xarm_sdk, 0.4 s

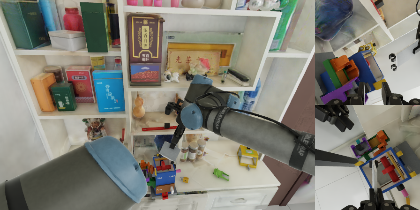R 451 -23 296, -13 34 -93, 89 -38 -26, 4. L 423 159 201, 31 -93 -20, -43 -33 84, 27. Camera -95 108 817, 86 -9 -50, -8 -100 3
right.set_servo_cartesian([451.4, -23.1, 296.4, -164.2, -14.6, 63.0])
right.set_gripper_position(43)
left.set_servo_cartesian([423.2, 159.4, 201.2, 103.7, -30.2, 11.2])
left.set_gripper_position(264)

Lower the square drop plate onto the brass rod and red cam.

right.set_servo_cartesian([491.7, 9.5, 269.7, -179.6, -1.1, 94.1])
right.set_gripper_position(0)
left.set_servo_cartesian([423.1, 159.3, 201.1, 103.7, -30.2, 11.2])
left.set_gripper_position(267)
